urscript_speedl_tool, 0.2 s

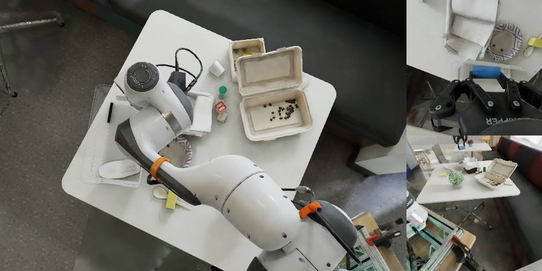R -157 1032 259, -10 99 2, 0 2 -100, 60. Camera 1244, 0 98 18, 100 0 0

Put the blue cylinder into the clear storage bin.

speedl(in_tool([-0.142, 0.023, 0.152, 0.04, -0.03, 0.16]), a=5)
rq_move(197)
